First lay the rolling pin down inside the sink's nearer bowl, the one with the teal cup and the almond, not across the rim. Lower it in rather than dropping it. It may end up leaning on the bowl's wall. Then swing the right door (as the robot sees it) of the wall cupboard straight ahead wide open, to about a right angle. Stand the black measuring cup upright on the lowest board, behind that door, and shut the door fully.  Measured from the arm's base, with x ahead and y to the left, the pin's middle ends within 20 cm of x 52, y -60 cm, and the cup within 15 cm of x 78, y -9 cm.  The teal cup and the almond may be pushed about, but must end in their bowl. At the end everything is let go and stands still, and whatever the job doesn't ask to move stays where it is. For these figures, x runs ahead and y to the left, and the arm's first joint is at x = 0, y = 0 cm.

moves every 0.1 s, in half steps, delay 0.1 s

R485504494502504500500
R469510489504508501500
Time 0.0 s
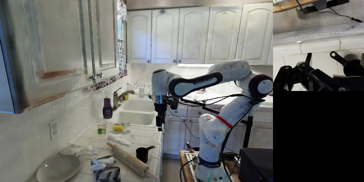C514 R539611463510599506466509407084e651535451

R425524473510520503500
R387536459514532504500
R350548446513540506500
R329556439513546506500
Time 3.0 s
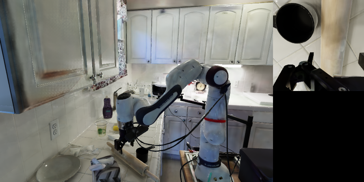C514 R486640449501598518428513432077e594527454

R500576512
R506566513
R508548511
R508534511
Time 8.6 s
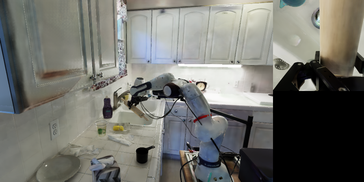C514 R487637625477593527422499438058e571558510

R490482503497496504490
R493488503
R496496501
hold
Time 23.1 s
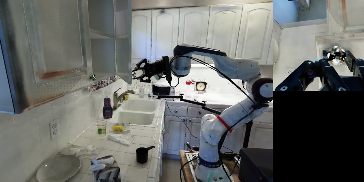C514 R498528452419518445478402501033e658541444

R664498607493484507490
R653498613491486507490
R640498623491488507490
R629498628491488507490
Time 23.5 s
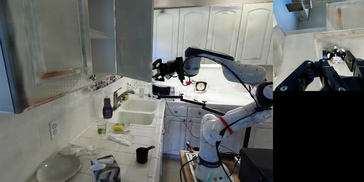C514 R520528467424513436481402501033e668549446

R616498636491488507490
R605498641491488507490
R589500640491488507490
R575500640491486505490
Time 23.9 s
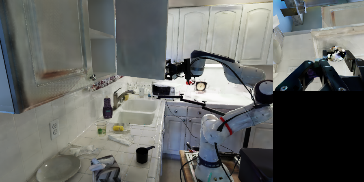C514 R537527487426506433487401505034e671551452

R560500632491486505490
R548500626493486503490
R535500608493488503490
R527500593496490501490
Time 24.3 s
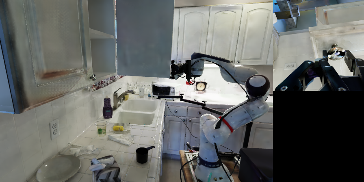C514 R546527508428499430492401510033e670550464

R519500565496492499490
R513500546498492498490
R509500524501494496490
R507500509501494496490
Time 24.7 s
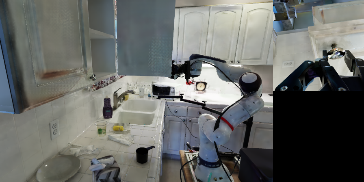C514 R548527518430496429494401512033e667548472

R506500503501494496524
R504500501501496496524
R504500499501496496524
R505504497499494496517
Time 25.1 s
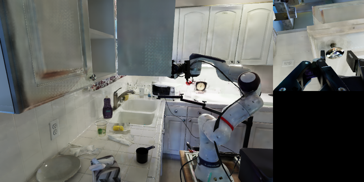C514 R548526520429496429494401511045e666548473

R505510493499494496508
R507512493497494495500
R509512493499496496500
R511510496
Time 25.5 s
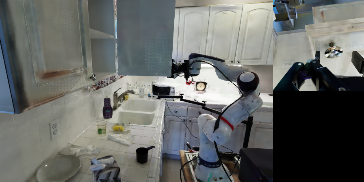C514 R548526519430496428494401511057e666548474

R508506497
R507504497
R504500499
R504500499
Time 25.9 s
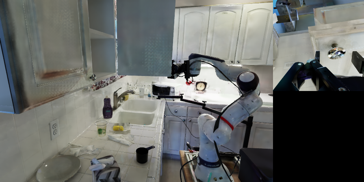C514 R548527519431497428492401512057e666548474

R504498499
R504498499
R504498499
hold
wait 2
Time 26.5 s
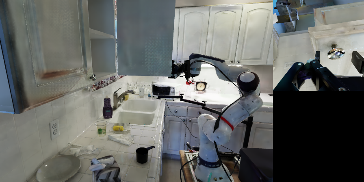C514 R549527519431497428492401511057e666548474

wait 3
R502502502
R507502509
R523506526
R538512542
R546558543500512488500
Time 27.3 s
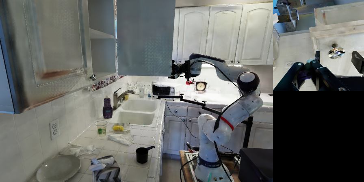C514 R551528520431498428492401511057e667548474

R545602537501522476500
R531642509504534460500
R519664483505544452500
R494672457510550445500
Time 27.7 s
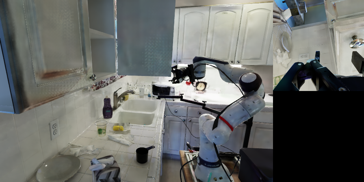C514 R558543525425509435479403511057e668549467

R476674440515552441500
R461668420521548440509
R455660408527546439508
R449640395535542440511
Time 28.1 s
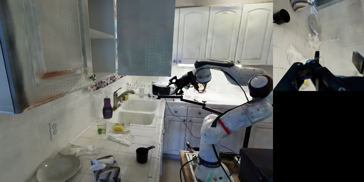C514 R556567516420538454452413511063e665548441

R447624389541538441500
R447604389544536446508
R449590393546534450500
R450580400547532454508
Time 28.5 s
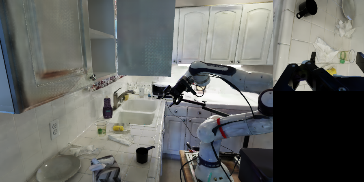C514 R547585498433570475427432505072e660556418

R451574406549532457500
R450570414548530461508
R445566417550528465500
R439564418549524469505
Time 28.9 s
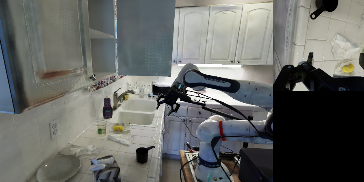C514 R539596481453588502412453502081e659567405

R500500500500500500500
R500500500500500500500
R507492509
R505494509
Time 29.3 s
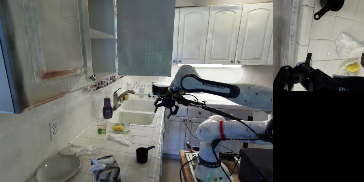C514 R538598479458590506409458502084e658568403

R505494507
R503494505
R501494504
R501496504
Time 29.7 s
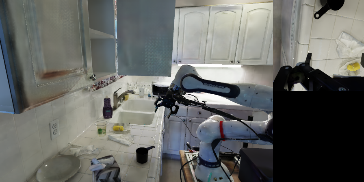C514 R538598479458590506410457503084e658568403

R501498504500500498500e496496499
R501506506503504490500e488486498
R501520510507510479500e476472500
R498534514513518468500e459454502
R494548513517524454500e441434503
R488556512522530445500e424418509
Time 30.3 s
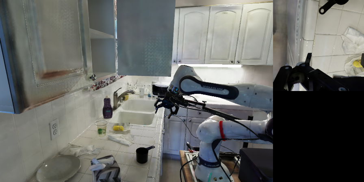C514 R540600481466593514406465506084e656566403

R480558511529530440500e407404515
R471560506535530438500e396398523
R460560494539526439500e386394532
R447560478543520444500e381396539
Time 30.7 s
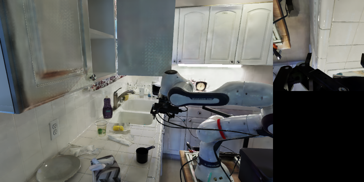C514 R539609483497594535402490518084e647557404

R433560462545510452500e380400547
R422562442546502460500e381406555
R412564423543492470500e384414562
R407564402537484479500e389422567
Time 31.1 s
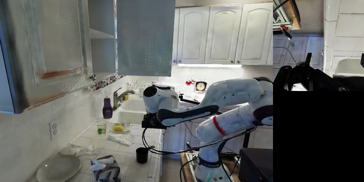C514 R532617480520578560403506524084e633546408

R408562383530478488500e395430570
R412558372523476497500e403438571
R421552365514474502500e411446570
R430544369507476507500e419454567
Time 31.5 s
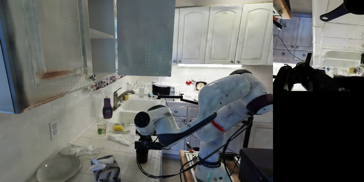C514 R520624465515562577401506514084e622539414

R445536379501478508500e431462561
R458530397497482506500e442468554
R473522425493488503500e453476544
R485518453492494499500e465482533
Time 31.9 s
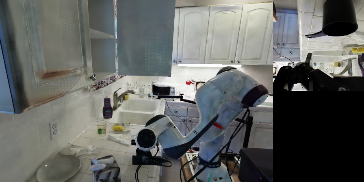C514 R511628449502558582400499503084e615535420

R494514473492498497500
R499512482493498495500
R500512484495498495500
R502510484497498495500
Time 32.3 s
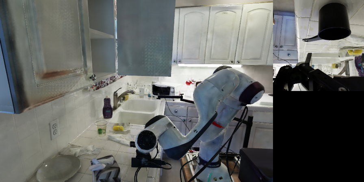C514 R510629446500559581400498502084e612533422

R502510484
R502508486
R499506490
R499502494
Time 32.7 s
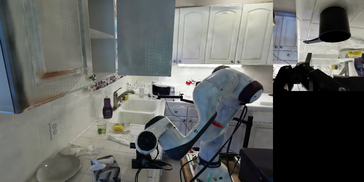C514 R510630445500560580400499501084e611533423

R500502498
hold
hold
hold
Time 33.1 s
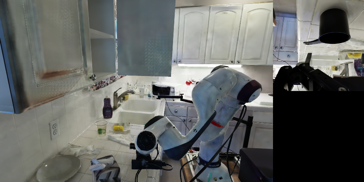C514 R510630444501561579400500501084e610533424

hold
R500504502
R497508504504500501500
R497526510506500501500
R493540517510498499500
R492554527510498499500
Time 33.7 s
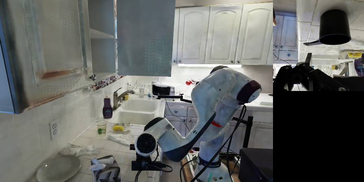C514 R510632445501559581400500501084e609533423

R489562535510498501500
R488564543506496503500
R487562547506496503500
R489556547506496503500
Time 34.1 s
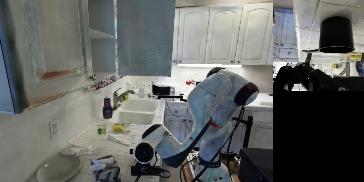C514 R510639449503556583400502502084e605535420

R490552543503496505500
R490548541503496505500
R492544539503494505500
R491536533503494505500
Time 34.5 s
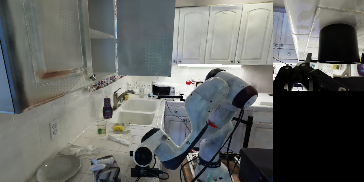C514 R510646454503555583400502502084e602537417

R492530525501494504500
R491522517
R490516511
R491512509501496504460
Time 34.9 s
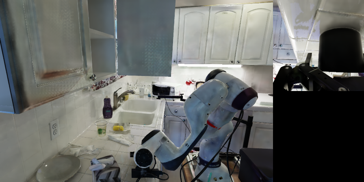C514 R510649457502555584400501502084e602538416

R491512509502496502460
R491510509502496502460
R491510509501496504460
R491510507500496502460
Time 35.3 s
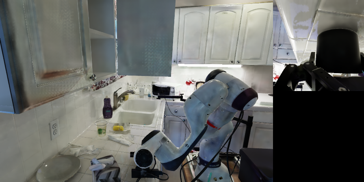C514 R510649457502554584400501501073e602538415

R495510505500498502460
R497512504
R500512502
R502512500
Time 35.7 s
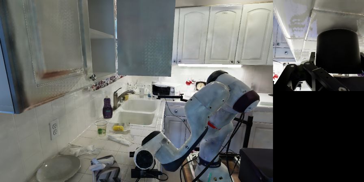C514 R508649458500553585400500500073e602539413

R504512499
R504504499
R504498499
R504466499
R504436499
R496388499494496497490
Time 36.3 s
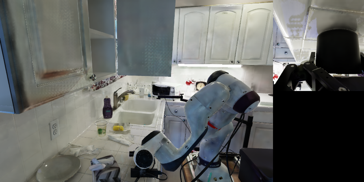C514 R508647459499553585400498500073e603539414

R492352501495492493490
R480334509496486489490
R465330517496480485490
R452332527496474483490
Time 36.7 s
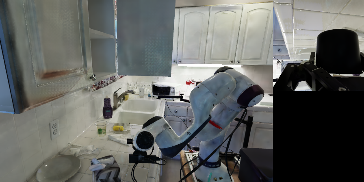C514 R502627460492554584400495494073e612534420

R446332535498470484490
R440330538500466486490
R436332537500462488490
R438332537501456490490
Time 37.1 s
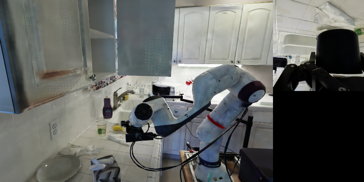C514 R491603465481557580402498478073e618532425

R440334540501454490490
R448334541502452488490
R451334541500450488490
R458336540500446488490
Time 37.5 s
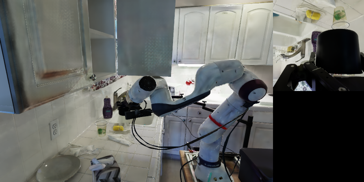C514 R480576470462557573411499455073e624532428

R462340539498444488490
R468346538497440490490
R470350536496436489490
R471362534497436492490
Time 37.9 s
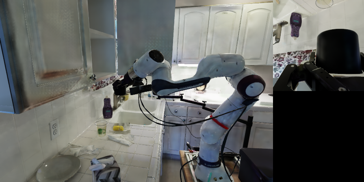C514 R473548476442555560428501431073e628530435

R471374534497436493490
R468404528499442496490
R462430523499448494490
R461466515497462492490
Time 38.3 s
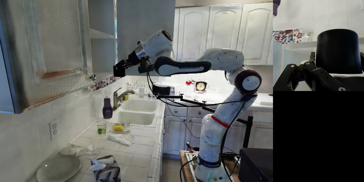C514 R471523482425551541452500412073e632529444

R461490506497470492490
R465512501496480489490
R470526498496486489490
R474532496496492487490
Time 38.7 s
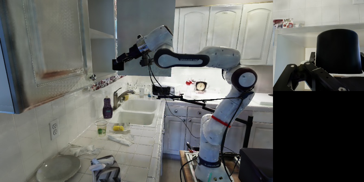C514 R469516484420550532463500407073e631528450

R478534497496492487490
R480534499496494487490
R482534499496494487490
R484530502497496490490
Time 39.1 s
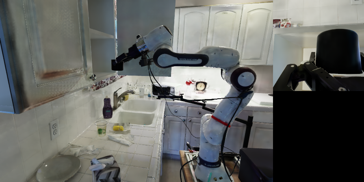C514 R468517483419551531465500407073e630527451

R492522503497498492490
R498512500499500494490
R504504499
R508498499
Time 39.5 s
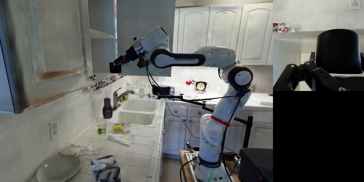C514 R465520483421554529466500406073e627527452

R508498499
R506500501
R506502501
R506502501
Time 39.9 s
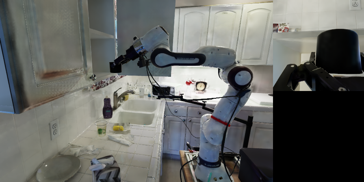C514 R466520483421554529466500406073e627527452

R506502501
R506502501
R504502501
R504504501
R502504500
R502504500
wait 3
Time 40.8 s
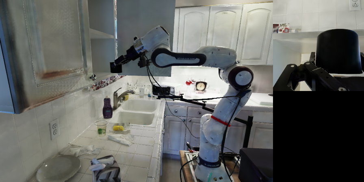C514 R466520483421555529466500406073e628527452

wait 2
R489498504500498500490
R479498507500496500490
R447496517500490500490
R417494526500484502490
R382490535500478502490
R355488537499474504490
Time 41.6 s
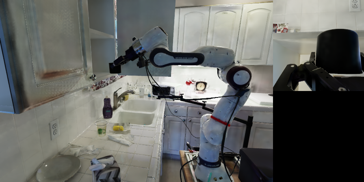C514 R463521485421556526469501405073e624526453

R341494535499476504490
R336498533499478504490
R359506524501484504490
R383512515501488504490
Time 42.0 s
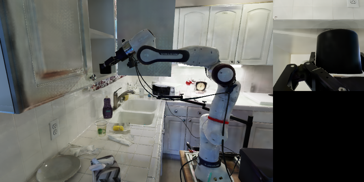C514 R446523491419556517479500402073e610525458

R418508506503492505490
R448502498501494506490
R468500495
R476498497
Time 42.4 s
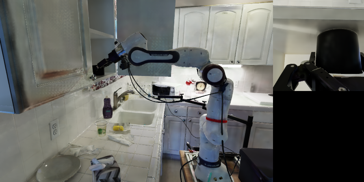C514 R436525493418556515482500402073e600525460

R478498497502498502514
R478498497502498502511
R478498497502498502511
R478498497502498502506
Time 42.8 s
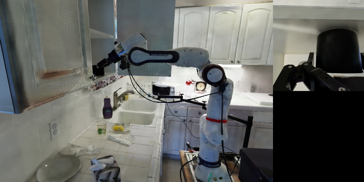C514 R436525493418556515482500402081e599526460

R480498499
R484498502
R490496503
R496496501
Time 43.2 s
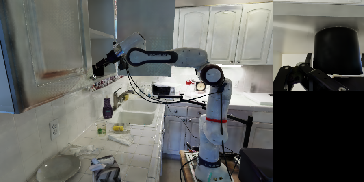C514 R434526492418555514483500401084e598526461

hold
hold
R504500499
R504502499
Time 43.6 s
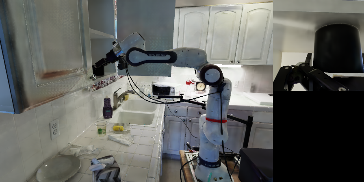C514 R433525493417555515483500401084e597526461

R504502499
R504502499
R504502499
R504502499
R504502499
R504502499
R504502499
R504502499
R504502501
R504502501
R504502501
R504502501
R504502501
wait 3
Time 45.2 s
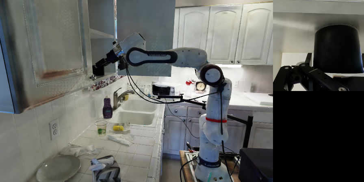C514 R434525492418555515483500401084e598526461

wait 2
R506496499
R512492498
R537478493
R558468490
R593464483
